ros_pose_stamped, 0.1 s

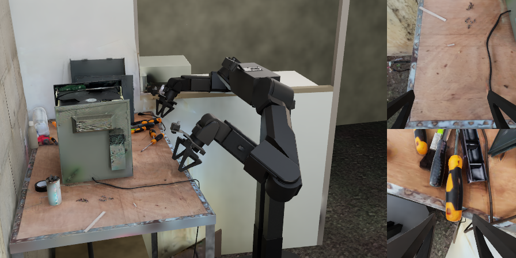R 391 -508 48, 50 15 -85, 27 -96 -1, 48. L 500 300 143, 66 -2 -75, -4 -100 -1, 99. Base. Camera 845 1683 783, -26 -90 -34, -96 28 0
right_pose: {position: {x: 0.3907, y: -0.5079, z: 0.0481}, orientation: {x: -0.953, y: -0.130, z: -0.269, w: 0.041}}
right_gripper: {position: 0.0478}
left_pose: {position: {x: 0.4999, y: 0.2999, z: 0.1427}, orientation: {x: 0.935, y: -0.019, z: 0.353, w: 0.003}}
left_gripper: {position: 0.0992}
base: {forward: 0.0000, left: 0.0000, turn_left: 0.000}

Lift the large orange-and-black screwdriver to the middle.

right_pose: {position: {x: 0.4016, y: -0.5044, z: 0.0295}, orientation: {x: -0.953, y: -0.128, z: -0.270, w: 0.041}}
right_gripper: {position: 0.0475}
left_pose: {position: {x: 0.4994, y: 0.3027, z: 0.1449}, orientation: {x: 0.935, y: -0.020, z: 0.355, w: -0.003}}
